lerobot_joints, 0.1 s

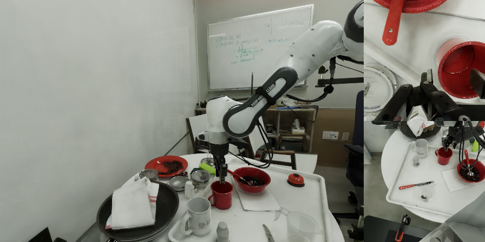R joints -31 46 29 -99 -28 135 -27, 650 -56 106, -3 3 -100, -62 78 4, 50. Camera 392 564 534, 56 -79 -25, -83 -56 -7
{"j1.pos": -31.2, "j2.pos": 46.4, "j3.pos": 28.8, "j4.pos": -98.6, "j5.pos": -27.6, "j6.pos": 135.4, "j7.pos": -26.7, "grip.pos": 61}

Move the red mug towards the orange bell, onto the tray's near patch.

{"j1.pos": -29.3, "j2.pos": 48.7, "j3.pos": 26.1, "j4.pos": -97.6, "j5.pos": -30.0, "j6.pos": 139.0, "j7.pos": -24.7, "grip.pos": 61}
